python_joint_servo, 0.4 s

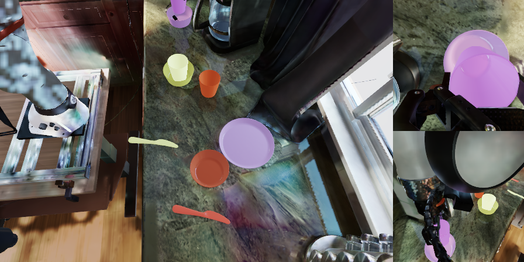R joints 28 20 19 -101 -8 120 5, 455 447 133, -2 -2 -100, -70 72 0, 77. Camera 463 -475 676, 3 45 -89, 100 -7 0
arm.servo_j([0.485, 0.354, 0.329, -1.769, -0.145, 2.092, 0.087])
arm.gripper.move(0.077)

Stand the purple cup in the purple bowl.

arm.servo_j([0.483, 0.344, 0.334, -1.792, -0.142, 2.131, 0.085])
arm.gripper.move(0.058)
